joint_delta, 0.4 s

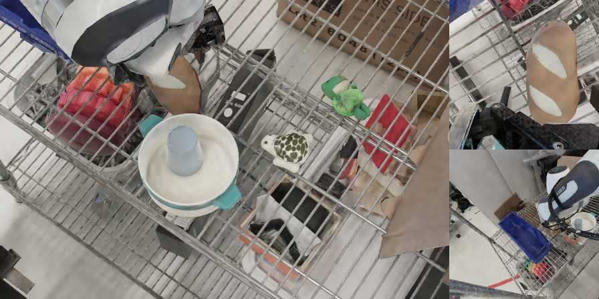R joints 23 49 -14 -96 31 145 105, 671 130 50, 4 13 -99, 90 -44 -2, 88. Camera 323 -244 912, 32 26 -91, 62 -78 0

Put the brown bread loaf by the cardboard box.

R475552525552507504459500
